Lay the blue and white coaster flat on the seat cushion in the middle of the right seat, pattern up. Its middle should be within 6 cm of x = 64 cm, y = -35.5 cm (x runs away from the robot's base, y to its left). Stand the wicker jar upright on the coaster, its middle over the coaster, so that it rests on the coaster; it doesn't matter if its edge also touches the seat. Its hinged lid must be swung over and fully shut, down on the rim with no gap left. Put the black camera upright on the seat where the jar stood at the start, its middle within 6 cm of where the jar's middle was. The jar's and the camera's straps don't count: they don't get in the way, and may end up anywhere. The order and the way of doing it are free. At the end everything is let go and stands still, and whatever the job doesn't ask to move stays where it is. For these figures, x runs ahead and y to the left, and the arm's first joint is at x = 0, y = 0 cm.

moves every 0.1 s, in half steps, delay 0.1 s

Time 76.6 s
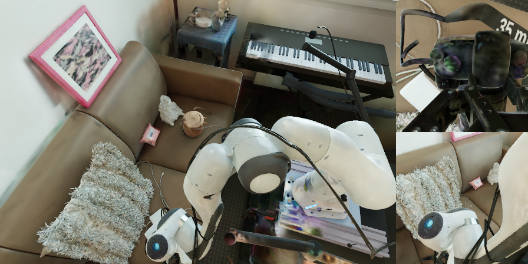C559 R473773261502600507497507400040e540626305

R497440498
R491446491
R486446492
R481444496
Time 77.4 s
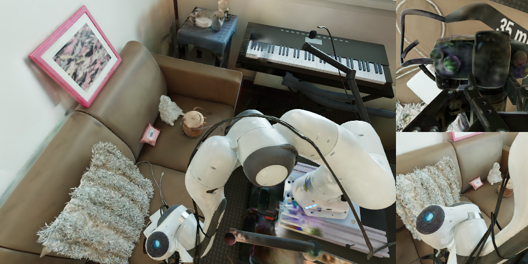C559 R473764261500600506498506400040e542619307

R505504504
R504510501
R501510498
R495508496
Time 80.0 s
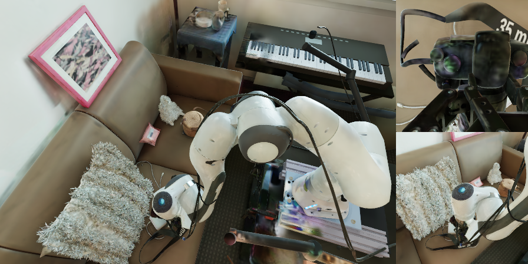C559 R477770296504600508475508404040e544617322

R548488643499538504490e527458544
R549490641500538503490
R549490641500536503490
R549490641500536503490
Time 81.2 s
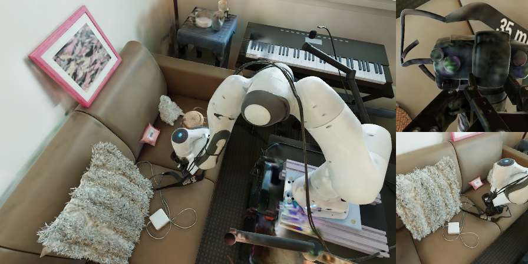C559 R492774360507600506432510428040e554617346

R496574502
R497578500
R496568505
R497554508
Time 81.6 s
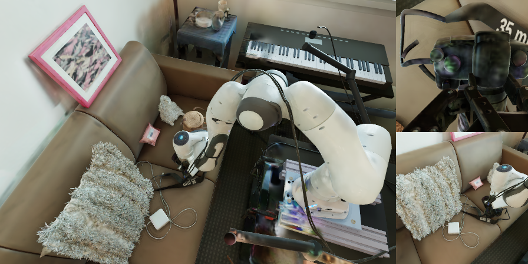C559 R492783359507600505431509428040e553624347

R497540510
R497532510
R499520512
R500514510
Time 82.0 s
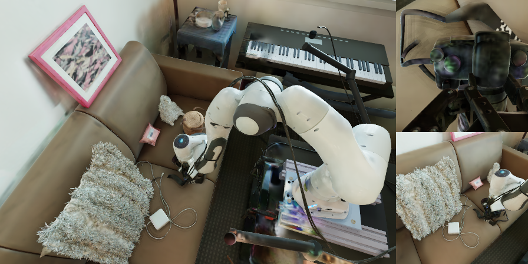C559 R492789359507600505431508428040e552630347

R501508508502500501523
R504506508502500501523
R505504506502500501523
R510508503502500501516
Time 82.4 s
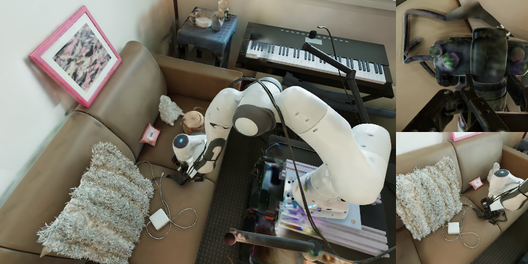C559 R490789361506600506430508429052e551631347

R520514497500500500508
R522516494
R520514492
R515512493
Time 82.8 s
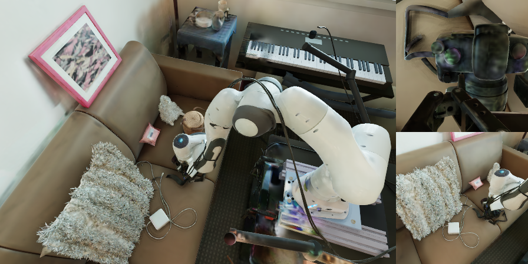C559 R491789361506600507431509428064e551630347

R506508495
R500506497
R498502499
R497502500
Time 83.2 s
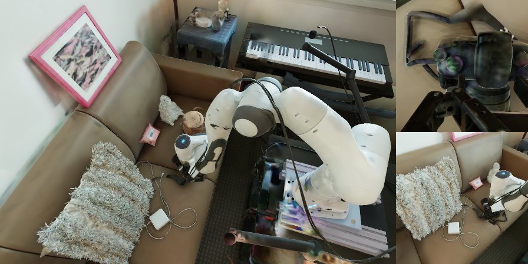C559 R492791361506600506431508428064e551631347

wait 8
R497478500
R497454500
R504426498
R512402494
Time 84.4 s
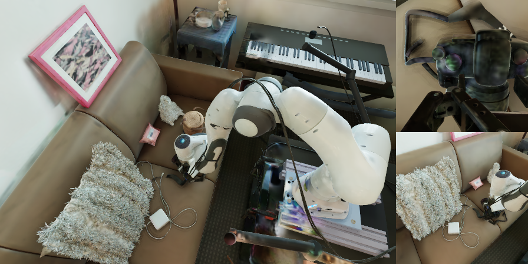C559 R491789361505600506430508429064e551629347

R546380481500500497524
R578368467499500494524
R607358454499500494521
R626350445498500496512
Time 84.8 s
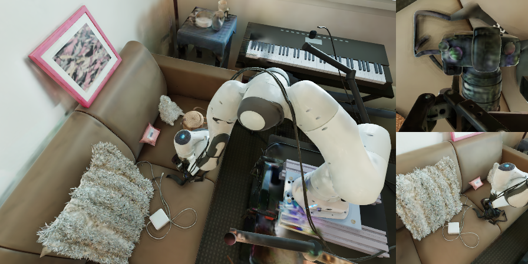C559 R493777360504600507430508429081e554618345

R636346440
R644342441
R636350445
R626360448
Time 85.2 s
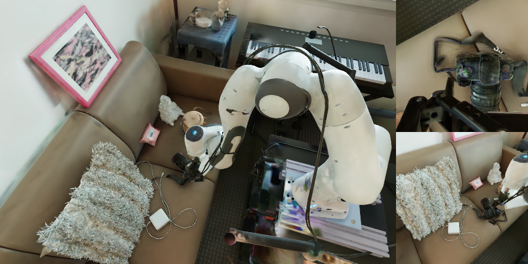C559 R507760352505600505429507430088e561599342

R604386459e587380447
R585410467e574406452
R560438479
R541460485
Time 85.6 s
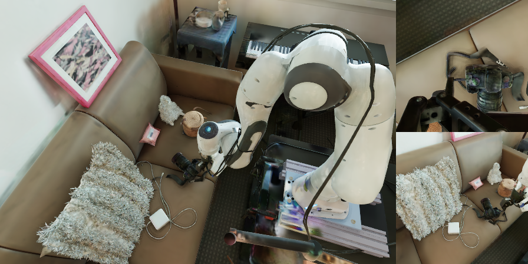C559 R518746347506600506429508430088e571584336

R526474491
R519482494
R516484494
R515484496
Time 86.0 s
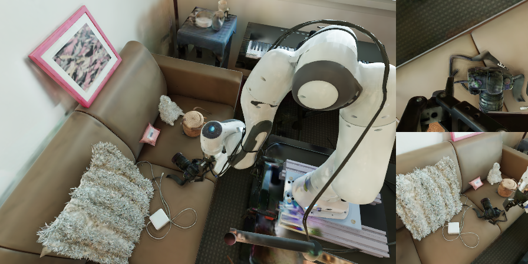C559 R521744346506600506429508430088e573581334

R512484497
R508486499
R506490499
R503496500
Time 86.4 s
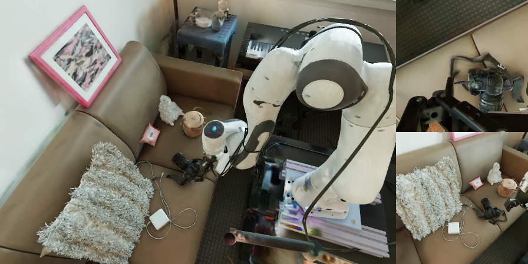C559 R522742346506600506430508429088e575580334

hold
hold
R497504500
R497504500
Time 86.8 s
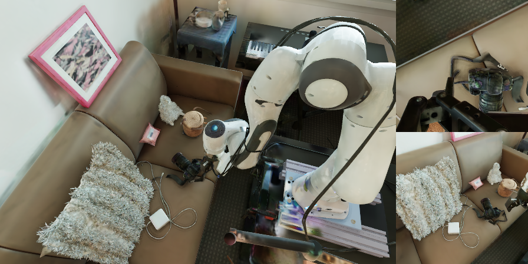C559 R523741346506600506430508429088e575579333

R497504500
R497504500
R497504500
R499504502
R499504502
R499504502
R499504502
R497504500
R497504500
R497504500
R497502500
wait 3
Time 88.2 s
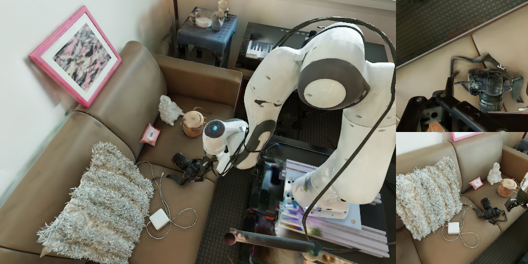C559 R523742346506600506430508429088e575579334

hold
